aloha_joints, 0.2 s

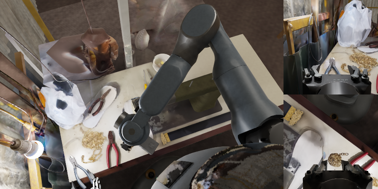R joints -147 -68 94 121 -20 1 -65, 292 0 60, 11 6 -99, -24 97 3, 35. L joints 115 -67 -29 -126 -17 -1 -10, 324 239 52, 93 -7 -37, -7 -100 0, 73. Camera 142 62 939, 30 -27 -92, -67 -74 0
[2.012, -1.168, -0.511, -2.197, -0.303, -0.024, -0.179, 0.71, -2.571, -1.185, 1.649, 2.112, -0.342, 0.018, -1.134, 0.34]

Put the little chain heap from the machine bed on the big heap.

[2.012, -1.168, -0.511, -2.197, -0.303, -0.024, -0.179, 0.72, -2.569, -1.250, 1.668, 2.032, -0.338, 0.054, -1.136, 0.00]
